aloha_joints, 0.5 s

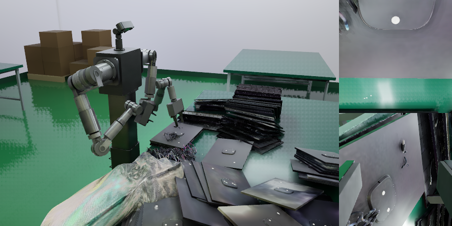R joints 115 -81 -140 -118 41 69 -94, 187 80 171, 18 82 -55, 26 50 83, 41. L joints -90 -106 150 -125 26 126 145, 348 170 124, 28 -4 -96, 13 99 0, 80. Camera 944 -1677 905, -32 88 -34, 94 34 0
[-1.571, -1.855, 2.619, -2.184, 0.454, 2.199, 2.531, 1.00, 1.999, -1.422, -2.452, -2.065, 0.722, 1.205, -1.634, 0.51]

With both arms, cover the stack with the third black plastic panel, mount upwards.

done
